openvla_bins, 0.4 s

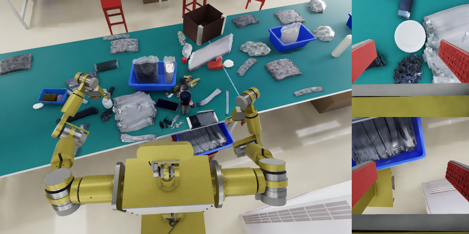R 383 52 1246, 0 49 87, 100 -7 4, 83. L -527 -131 1372, -2 23 97, 100 -4 3, 80. Camera 1235, 0 -51 -86

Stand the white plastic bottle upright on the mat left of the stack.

128 128 128 128 128 128 255 130 132 158 128 128 128 255
